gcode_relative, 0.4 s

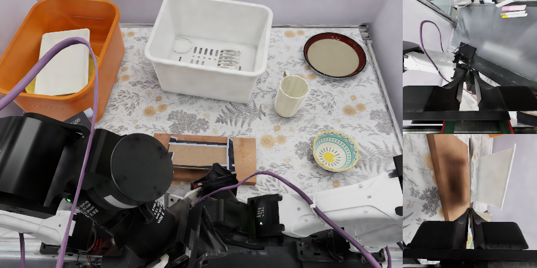R 155 -7 112, 78 44 -44, 51 -4 86, 3. L -69 4 361, -46 -66 -59, -36 75 -56, 26. Camera -118 8 775, 48 2 -88, 3 -100 -1

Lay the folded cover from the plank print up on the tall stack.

T1 G91 G1 X-0.3 Y0.9 Z0.2 A0.0 B0.0 C0.0 S0.0
T2 G91 G1 X0.0 Y0.3 Z-0.3 A0.0 B0.0 C0.0 S26.1
